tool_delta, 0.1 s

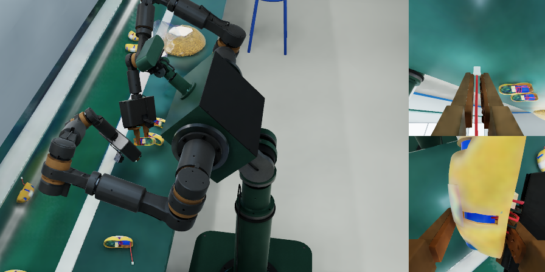R -216 1195 1526, 13 86 -49, -56 -34 -76, 36. L -244 1259 1511, 41 86 29, -64 4 77, 5. Base. Camera 1331, 0 61 79, 100 0 0

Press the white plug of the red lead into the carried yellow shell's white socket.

R500500500500500500493 L500500500500500500497 B500500500
